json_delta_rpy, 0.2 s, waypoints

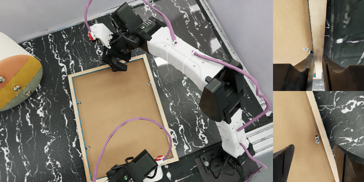R 472 -30 105, 22 63 -75, 91 -41 -7, 72. L 79 91 29, -1 -2 -100, -100 10 1, 14. Camera 142 2 757, 27 -10 -96, -35 -94 0

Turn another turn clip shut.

{"right": {"position": {"x": 20.0, "y": 13.5, "z": -22.4}, "rotation": {"roll": 5.0, "pitch": -6.7, "yaw": 11.5}, "grip": 0.84}, "left": {"position": {"x": 0.3, "y": -0.2, "z": -0.3}, "rotation": {"roll": -0.1, "pitch": 0.0, "yaw": 0.4}, "grip": 0.10}}
